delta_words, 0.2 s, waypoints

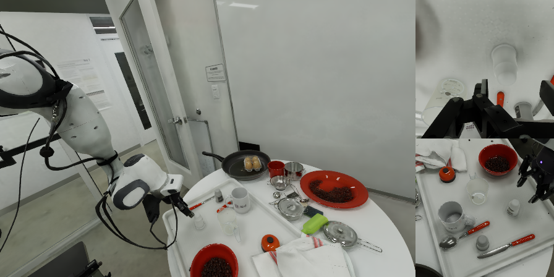R -204 545 546, 29 94 17, -52 1 85, 64. Camera 666, -8 39 92, 98 21 0

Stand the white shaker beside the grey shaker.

R right 4 down 15 away 2 tipaway 0 close 1
